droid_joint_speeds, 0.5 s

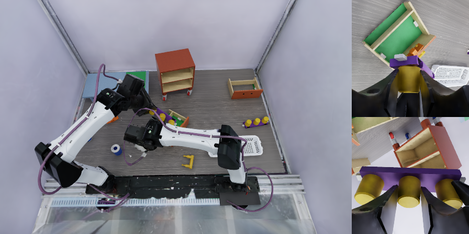R joints 74 112 100 -64 45 -75, 246 48 212, 73 -2 -68, 41 81 42, 29. L joints -35 81 82 -54 -6 -58, 285 90 245, 55 -27 -79, 28 -83 48, 29. Camera -164 -24 929, 51 0 -86, -1 -100 -1

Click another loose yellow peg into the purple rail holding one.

[-0.01, 0.01, 0.01, -0.01, 0.02, 0.01, 1.00, 0.00, 0.01, 0.01, -0.01, 0.00, 0.00, 1.00]
